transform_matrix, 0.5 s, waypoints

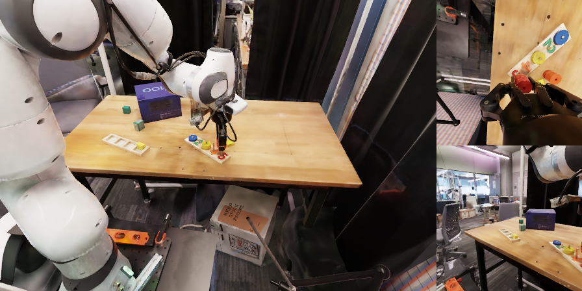R 463 -234 70, 1 -1 -100, 96 27 1, 37. Camera -203 -360 603, 77 16 -62, 20 -98 0
matrix: -0.269 0.963 0.010 0.463 0.963 0.269 -0.007 -0.234 -0.009 0.008 -1.000 0.070; gripper: 0.037

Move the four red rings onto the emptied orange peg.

matrix: -0.043 0.999 0.001 0.466 0.999 0.043 -0.003 -0.217 -0.003 0.001 -1.000 0.101; gripper: 0.000
